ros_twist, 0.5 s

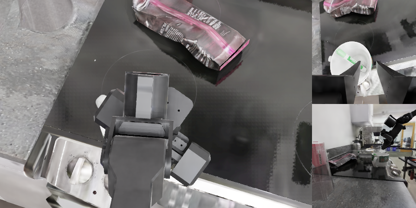R 438 90 125, 55 5 -84, -26 -94 -22, 31. Camera 153 6 790, 45 14 -88, 30 -95 1

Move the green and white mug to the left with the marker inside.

twist: {linear: {x: 0.030, y: 0.003, z: -0.083}, angular: {x: 0.00, y: 0.00, z: 0.00}}
gripper: {position: 0.031}
